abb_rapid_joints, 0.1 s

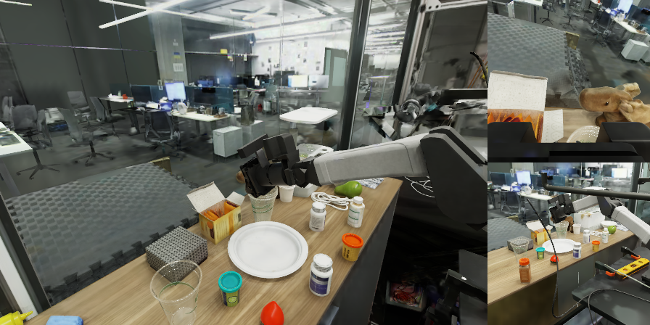R joints -3 157 134 1 8 -11, 716 -74 133, 91 -19 -37, -11 -97 22, 22. Camera 300 416 472, 63 -69 -36, -75 -66 -2
MoveAbsJ [-3.5,157.0,133.7,1.4,7.5,-10.9], vmax, fine, tool0;
g_MoveTo 22.4;

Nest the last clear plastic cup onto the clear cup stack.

MoveAbsJ [-1.8,149.7,128.1,-0.9,7.5,-11.0], vmax, fine, tool0;
g_MoveTo 27.6;
